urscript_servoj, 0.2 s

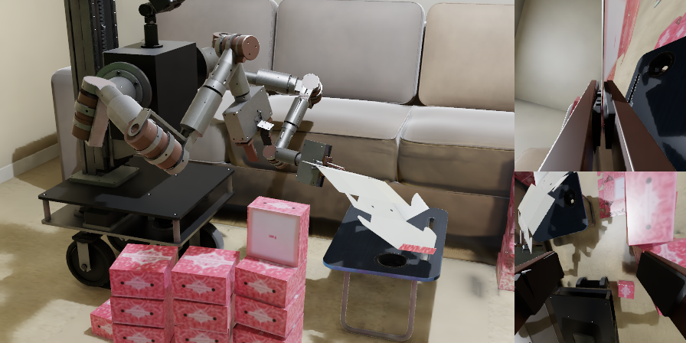R joints -18 42 60 -109 87 118 76, 436 -317 655, 22 25 -94, -15 -95 -28, 72. L joints 8 75 50 -99 21 91 -71, 561 104 467, 95 -32 -2, -13 -33 -94, 3. Camera 944 -1739 1142, -32 88 -34, 94 34 0
servoj([-0.3057, 0.7399, 1.0551, -1.9068, 1.5167, 2.0656, 1.3189]) # right
rq_move(0) # right
servoj([0.1448, 1.3162, 0.8798, -1.7301, 0.3742, 1.5949, -1.2455]) # left
rq_move(244) # left

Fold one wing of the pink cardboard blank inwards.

servoj([-0.2982, 0.7653, 1.0470, -1.8768, 1.4780, 2.0576, 1.3516]) # right
servoj([0.1458, 1.2947, 0.8750, -1.7354, 0.4027, 1.5723, -1.2903]) # left
rq_move(255) # left
